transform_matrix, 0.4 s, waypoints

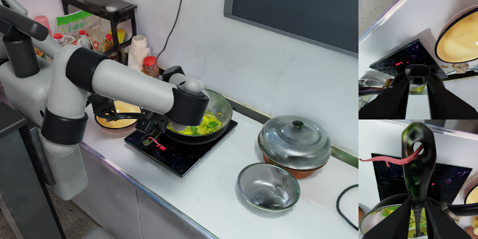R 319 -119 181, 5 2 -100, -16 99 1, 22. L 258 48 190, 40 -25 -88, 54 84 1, 28. Camera -310 -725 949, 59 49 -64, 64 -77 1
right matrix: -0.985 -0.164 0.048 0.319 -0.163 0.986 0.017 -0.119 -0.050 0.009 -0.999 0.181; gripper: 0.022
left matrix: -0.743 0.535 0.403 0.258 0.474 0.845 -0.249 0.048 -0.473 0.006 -0.881 0.190; gripper: 0.028

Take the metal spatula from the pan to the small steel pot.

right matrix: -0.974 -0.120 0.194 0.322 -0.117 0.993 0.025 -0.178 -0.196 0.002 -0.981 0.225; gripper: 0.000
left matrix: -0.742 0.535 0.403 0.257 0.474 0.845 -0.249 0.048 -0.474 0.006 -0.881 0.190; gripper: 0.000
